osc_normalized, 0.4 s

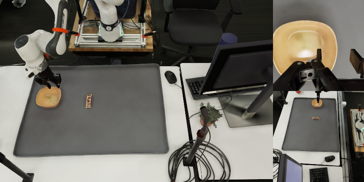R 526 -274 112, -3 13 -99, -1 99 13, 46. Camera 1310 198 1160, -58 0 -81, -1 100 0

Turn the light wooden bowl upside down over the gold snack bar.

[0.008, -0.566, -0.058, 0.204, 0.004, -0.015, -0.09]
